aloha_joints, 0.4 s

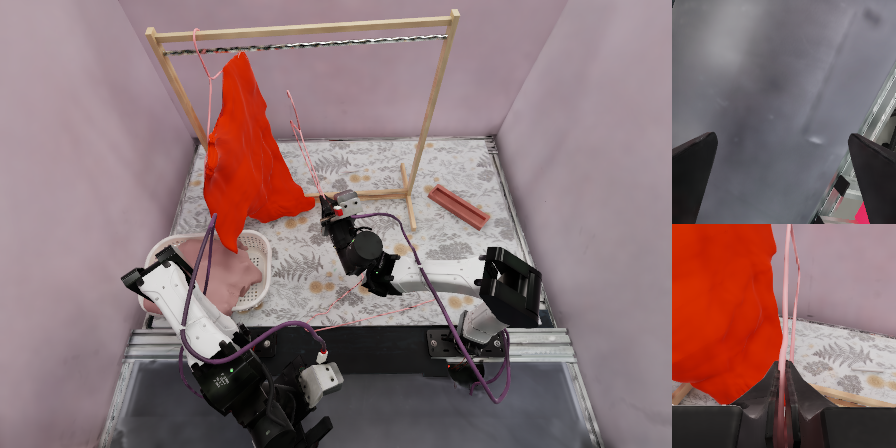R joints 69 90 53 54 45 -9, 272 67 308, 90 38 20, 39 -92 -4, 3. L joints -138 68 64 -59 -23 -75, -179 97 189, -3 -58 -82, -84 -43 34, 93. Camera -190 25 961, 51 2 -86, 0 -100 -2
[-2.415, 1.181, 1.122, -1.037, -0.409, -1.302, 1.00, 1.209, 1.573, 0.920, 0.935, 0.793, -0.152, 0.03]

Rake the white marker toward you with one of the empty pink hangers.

[-2.415, 1.181, 1.122, -1.037, -0.409, -1.302, 1.00, 1.353, 1.822, 1.111, 1.349, 0.945, -0.497, 0.00]
